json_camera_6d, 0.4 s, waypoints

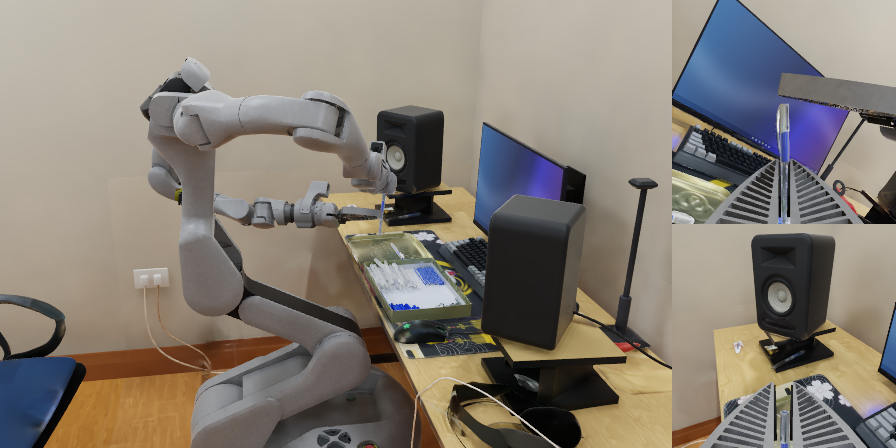R 137 -108 2012, 19 7 98, 98 7 -20, 14. L 118 -27 2004, 98 2 -19, -18 -26 -95, 7. Camera 819, 0 -94 -34
{"right": {"position": [0.137, -0.108, 2.012], "rotation": [0.084, -0.995, 0.055, 0.978, 0.072, -0.197], "gripper": 0.014}, "left": {"position": [0.118, -0.027, 2.004], "rotation": [0.071, -0.966, 0.249, -0.176, -0.257, -0.950], "gripper": 0.007}}

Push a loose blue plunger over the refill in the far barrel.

{"right": {"position": [0.136, -0.112, 2.001], "rotation": [0.084, -0.995, 0.055, 0.978, 0.072, -0.197], "gripper": 0.016}, "left": {"position": [0.118, -0.027, 2.004], "rotation": [0.070, -0.966, 0.248, -0.176, -0.257, -0.950], "gripper": 0.001}}
